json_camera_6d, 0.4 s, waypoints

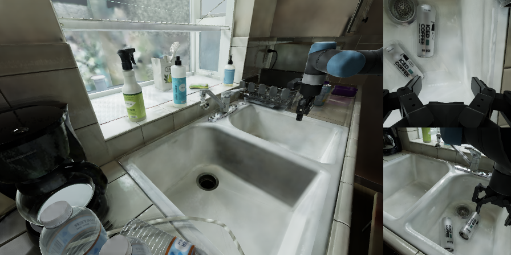R 522 -56 722, 11 85 51, 76 -40 51, 76. Camera 370, -1 -86 -51
{"arm": {"position": [0.522, -0.056, 0.722], "rotation": [-0.641, -0.333, 0.691, 0.760, -0.401, 0.512], "gripper": 0.076}}

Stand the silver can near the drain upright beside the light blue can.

{"arm": {"position": [0.487, 0.085, 0.706], "rotation": [-0.880, -0.333, 0.338, 0.450, -0.360, 0.817], "gripper": 0.076}}
